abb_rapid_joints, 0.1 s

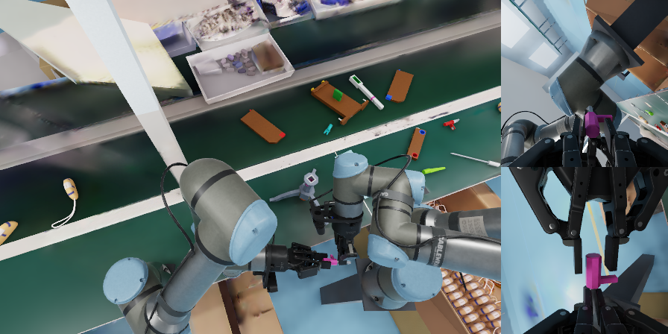R joints -19 -59 -139 -90 122 -27, 52 -210 172, -58 -5 -81, 81 2 -58, 8. L joints -140 -134 -143 -268 48 139, 49 -161 169, -5 -99 -10, 71 3 -70, 33. Camera -80 39 1008, 46 1 -89, -1 -100 -2
T_ROB_R: MoveAbsJ [-19.3,-59.0,-138.8,-90.2,122.3,-27.2], vmax, fine, tool0;
T_ROB_R: g_MoveTo 7.6;
T_ROB_L: MoveAbsJ [-140.0,-134.0,-143.3,-268.2,47.6,138.6], vmax, fine, tool0;
T_ROB_L: g_MoveTo 33.3;

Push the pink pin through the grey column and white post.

T_ROB_R: g_MoveTo 0.1;
T_ROB_L: MoveAbsJ [-140.5,-134.0,-142.7,-268.6,48.1,138.5], vmax, fine, tool0;
